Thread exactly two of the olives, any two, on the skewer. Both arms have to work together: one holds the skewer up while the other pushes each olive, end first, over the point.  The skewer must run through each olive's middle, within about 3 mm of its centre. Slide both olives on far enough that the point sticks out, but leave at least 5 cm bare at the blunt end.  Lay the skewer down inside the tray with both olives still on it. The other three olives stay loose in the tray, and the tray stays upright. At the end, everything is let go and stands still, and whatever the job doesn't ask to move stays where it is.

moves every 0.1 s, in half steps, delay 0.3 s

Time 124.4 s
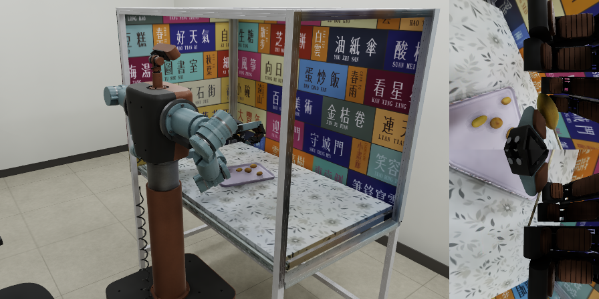C520 R533658704520597490403519486003e494656614 L517663750544587524574450545014e398668710

L500500500
L500500500
hold
hold
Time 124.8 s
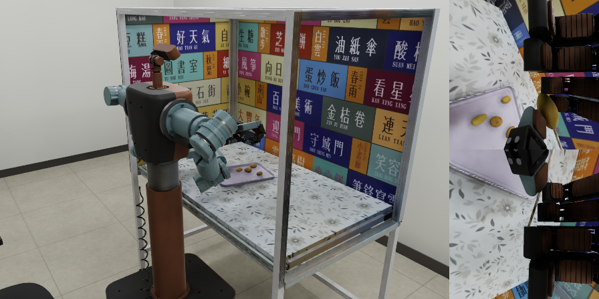C520 R533658704520597490403519486003e494656614 L517663749544587524574450545014e398668710

L499500502500500500507
L500500503500500500506
L500500503
L498500503
L498502503
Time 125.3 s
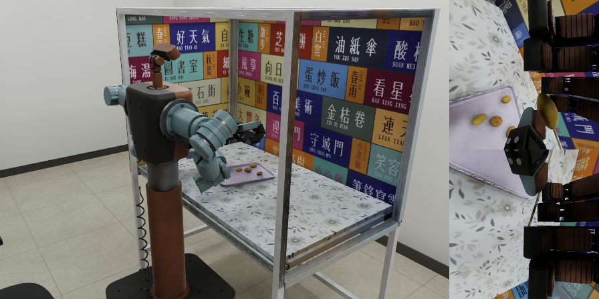C520 R533658704520597490403519486003e494656614 L517663749544587524574450545019e398668710

hold
hold
hold
L500498500
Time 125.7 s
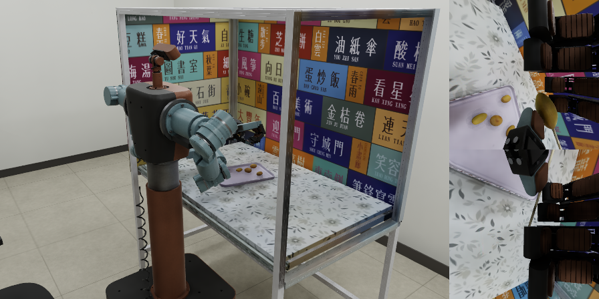C520 R533658704520598490403519486003e494656614 L517663749544587523574450545019e398668710

L501500498
L502500497
L501498496
L502498494
L502500494
L501500496
L501500496
L501500496
L502498494
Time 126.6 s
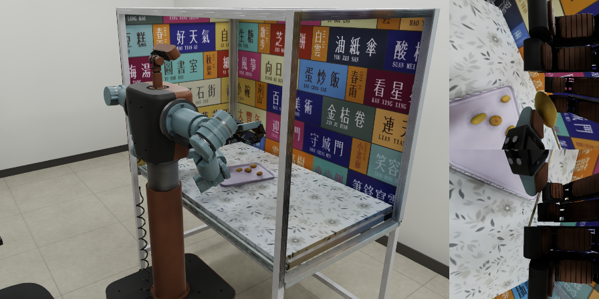C520 R533658704520597490403519486003e494656614 L517663748544586524574450545019e398668709

L502498494
L501500496
L501500496
L502500494
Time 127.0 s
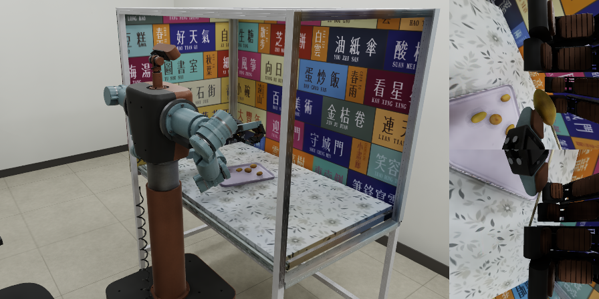C520 R533658704520597490403519486003e494656614 L518663747544586524574450545018e398668709

L503498495
hold
hold
hold
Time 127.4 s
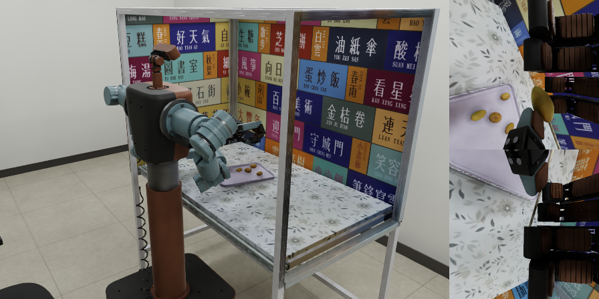C520 R533658704520597490403519486003e494656614 L518663746544587524574450545017e398667708

hold
L500500500500500500511
L500500500500500500511
L500500500500500500505
hold
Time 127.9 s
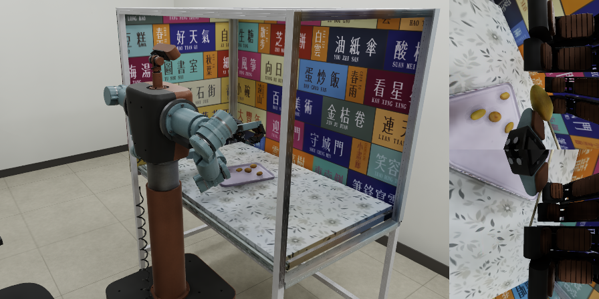C520 R533658704520597490403519486003e494656614 L518663746544587523574450545022e398667708

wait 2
L499500502
L498500506
L499500504
L498502503
L498502506
L498500506
L499500504
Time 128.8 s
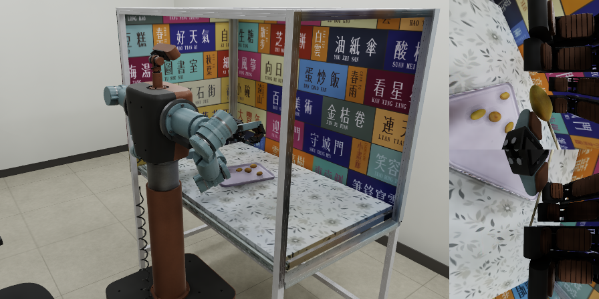C520 R533658704520597490403519486003e494656614 L518663746544587523574450545025e398667708

L499502504
L498500506
L498500506
hold
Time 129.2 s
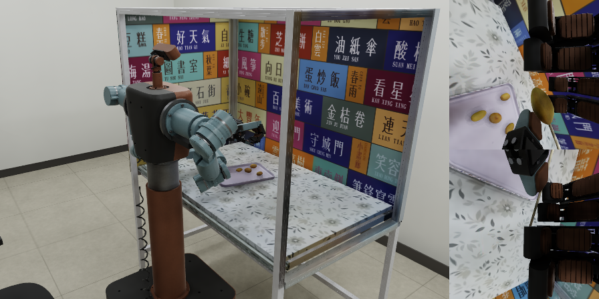C520 R533658704520597490403519486003e494656614 L518663747544587523574450545026e398668709

L499500502
L499500504
L498500506
L498500506
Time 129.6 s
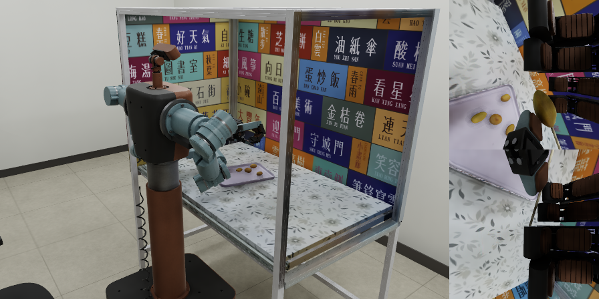C520 R533658704520598490403519486003e494656614 L517663748544587523574450545026e398668710

L499502504
L499502504
hold
hold
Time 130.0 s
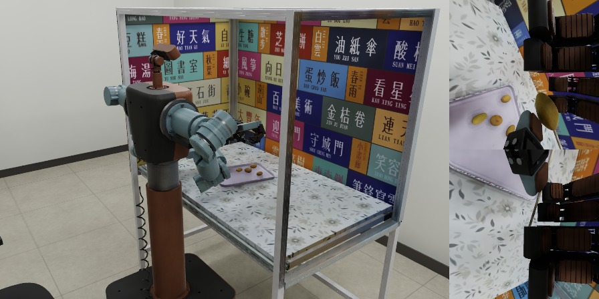C520 R532658704520598491403518486003e494656614 L517663749544587523574450545026e398668710

hold
hold
L500500500500500500486
L500500500500500500486
hold
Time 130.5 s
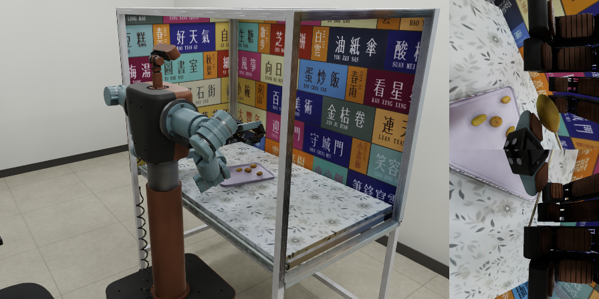C520 R532658704520598491403518486003e494656614 L517663750544587523574450545026e398668711

hold
hold
hold
hold
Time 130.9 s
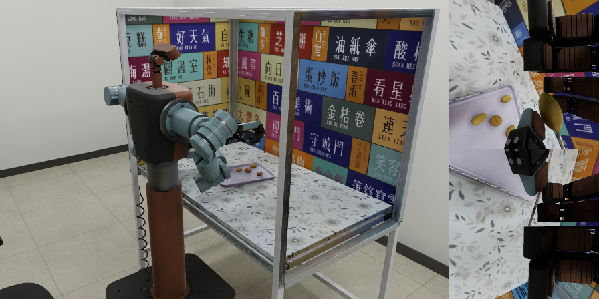C520 R532658705520598491403518486003e494656614 L517663749544587523574450545016e398668711

hold
hold
hold
L500500500500500500516
L500500500500500500516
L500500500500500500505
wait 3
L498496499
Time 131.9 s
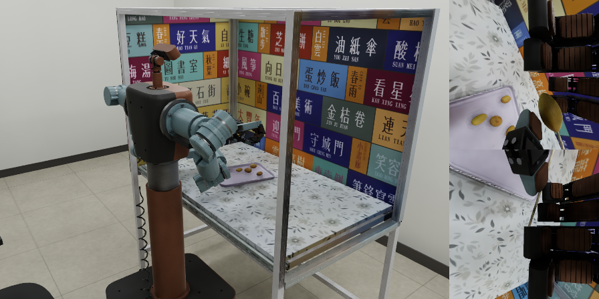C520 R532658704520598491403518486003e494656614 L517663749544587523574450545025e398668711

L497494498
L497494498
L498496499
hold
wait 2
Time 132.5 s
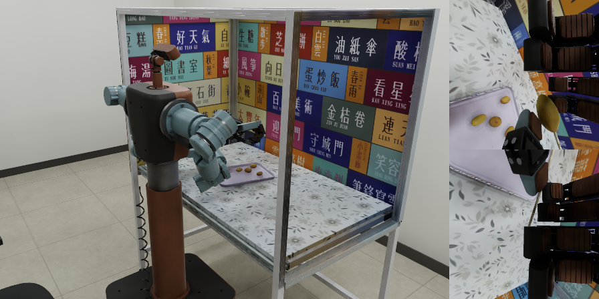C520 R532658705520598491403518486003e494656614 L517662750545586523574450545025e397668711

hold
L497496500
L496494499
L497494498
L497494498
L498496499
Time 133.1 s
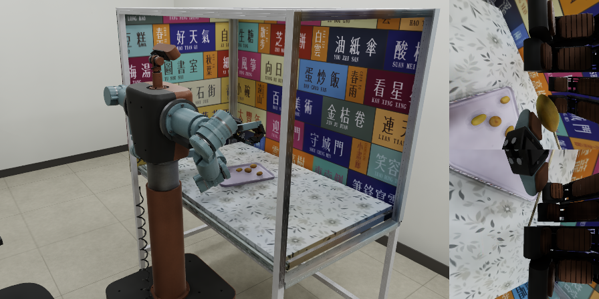C520 R532658705520598491403518486003e494656614 L516661750544586523574450545026e397668711

hold
hold
hold
L502502501500500500487
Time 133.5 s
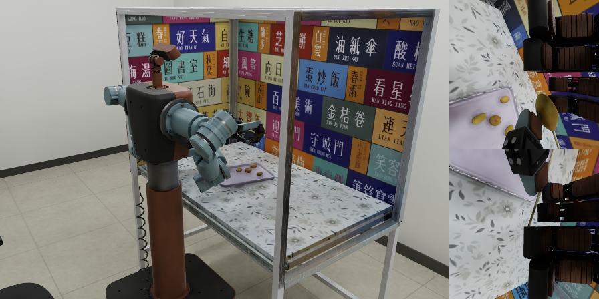C520 R532658705520598491403518486003e494656614 L516660749545586523574450545026e396669711

L503506500500500500487
L504506501
L503504500
L503502500
L504504501
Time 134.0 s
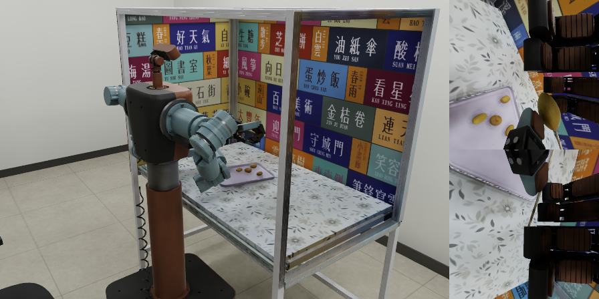C520 R532658704520597490403519486003e494656614 L516662749544587523574450545017e396669711

L502504501
L502504501
L503504500
L503504500
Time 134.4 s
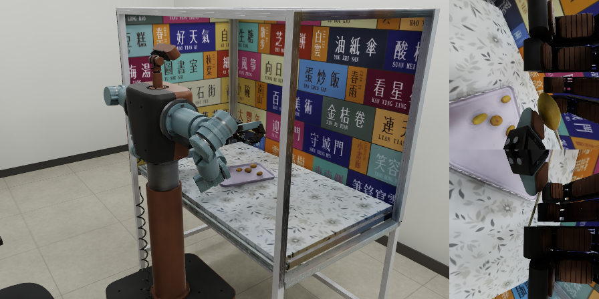C520 R532658704520597490403519486003e494656614 L517662749544587523574450545017e397668711

L503504500
L503504500
L503504502
L504504501
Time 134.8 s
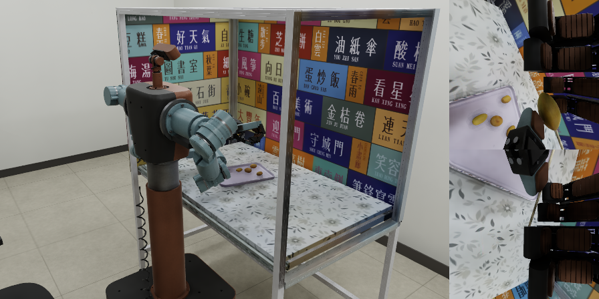C520 R532658704520597490403519486003e494656614 L517663749544587524574450545017e397668711

L503504500
L503504500
hold
hold
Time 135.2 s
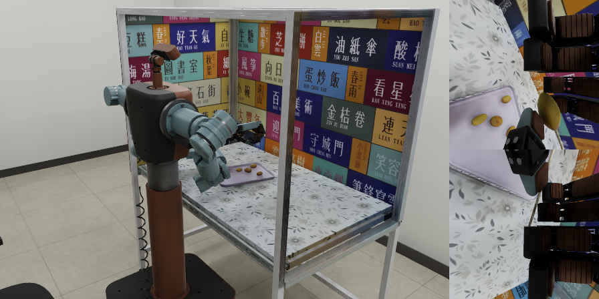C520 R532658704520597490403519486003e494656614 L518664749544587524574450545017e398668711

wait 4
L501498498
L501498496
hold
L500500497
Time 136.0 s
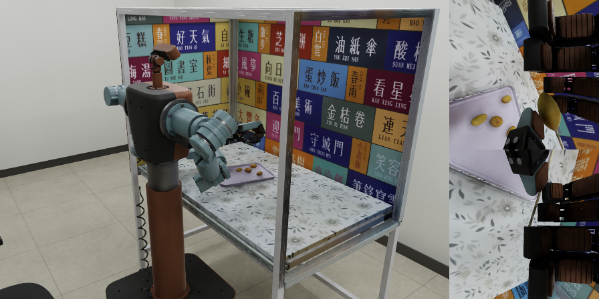C520 R532658704520597490403519486003e494656614 L518664749544587524574450545017e398668710

L501500496
L502500494
L502500497
L501498496
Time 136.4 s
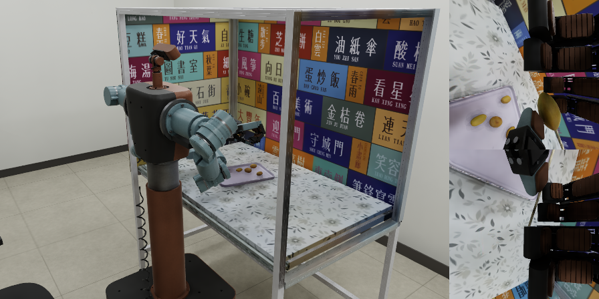C520 R533658704520597490403519486003e494656614 L518664749544587524574450545017e399668710

L501498496
hold
hold
hold
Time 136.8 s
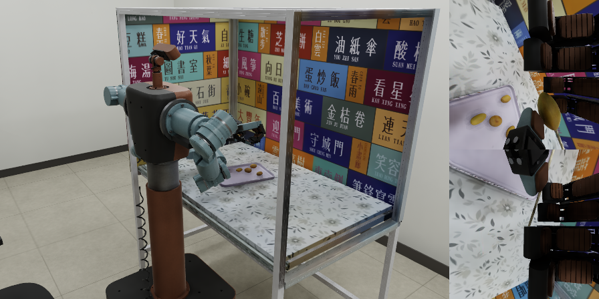C520 R533658704520597490403519486003e494656614 L518664748544587524574450545017e399667709

hold
L501500496
L502500494
hold
L501500496
L501500496
hold
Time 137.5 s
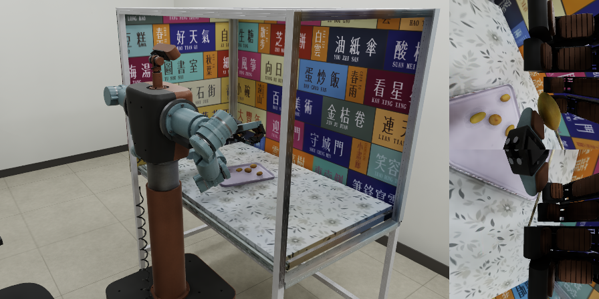C520 R533658704520597490403519486003e494656614 L519664748544586524574450545017e399667709

L502498497
L502500494
L501500496
L501500496
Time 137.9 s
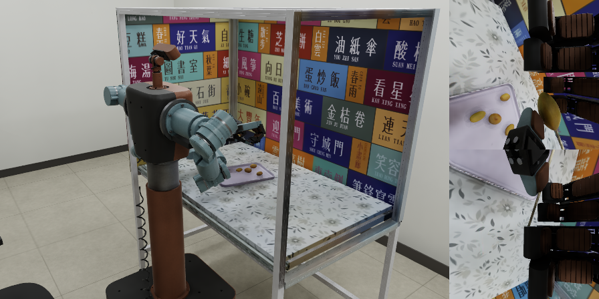C520 R533658704520597490403519486003e494656614 L519663747544586524574450545017e399667708

L501498496
hold
hold
hold
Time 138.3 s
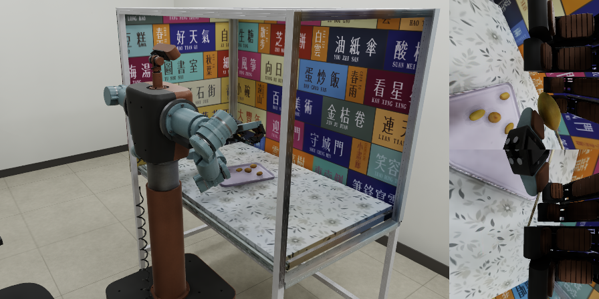C520 R533658704520597490403519486002e494656614 L519664746544587524574450545017e399667708

hold
hold
L500500500
L500500503
L499502504
L499502504
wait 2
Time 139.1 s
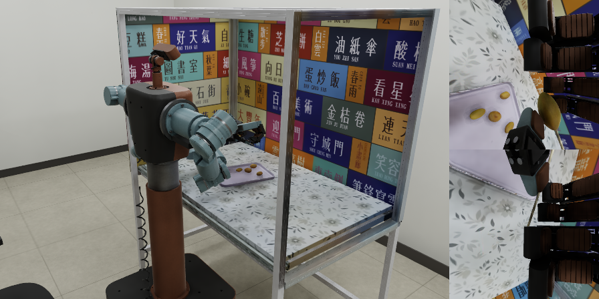C520 R533658704520598490403519486002e494656614 L519664746544587524574450545017e399667707

hold
hold
R500500500498500499496
hold
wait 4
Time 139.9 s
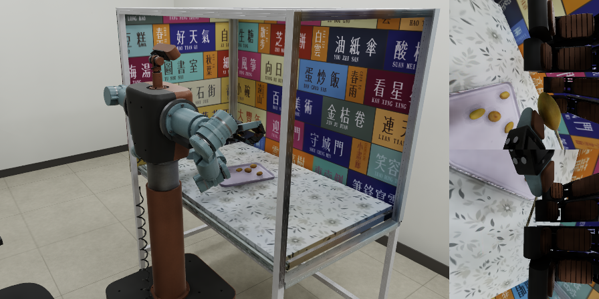C520 R532658704520597490403519485000e494656614 L519663746544587524574450545017e399667707

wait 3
L500500497
L501498496
hold
L501500496
L501500496
L501500496
L501500496
L501498496
L501500496
L502500494
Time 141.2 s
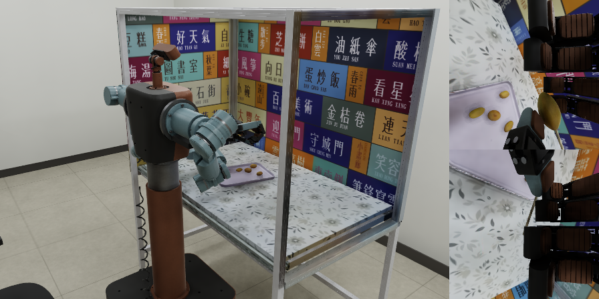C520 R532658704520597490403519485000e494656615 L519663745544586524574450545017e399666707

hold
Le494504508
Le494504508
hold
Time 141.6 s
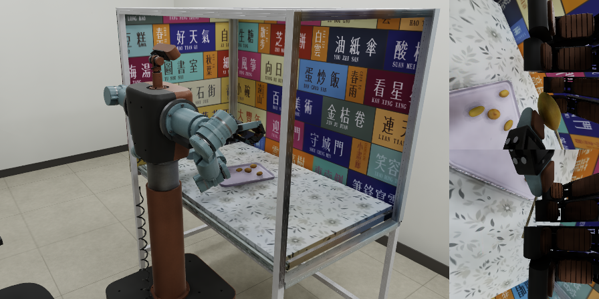C520 R532658704520597490403519485000e494656615 L519663744544586524574450545017e399666707

hold
hold
hold
hold
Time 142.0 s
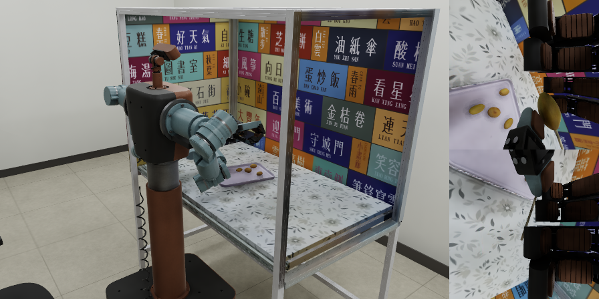C520 R532658704520597490403519485000e494656615 L520663743544587523574450545017e399667707

R500488497500500500529
R496478495500500500529
R501474488502500501515
R507472483e528496498
R513476482e537496497
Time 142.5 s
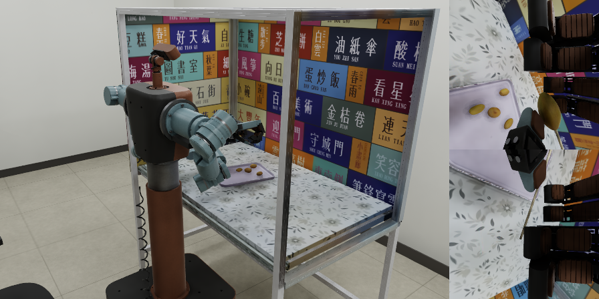C520 R532656704521597490403519485026e495656615 L520663743544587523574450545017e399667707

R520478482
R511490491
hold
hold
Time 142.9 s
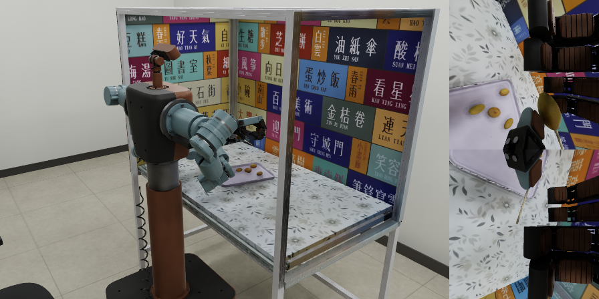C520 R534650701520598491403519485026e498655615 L520663743544587523574450545017e399667707

hold
R498506496
R497512493503502500500
R496516492504502501500
R494520491506504502500
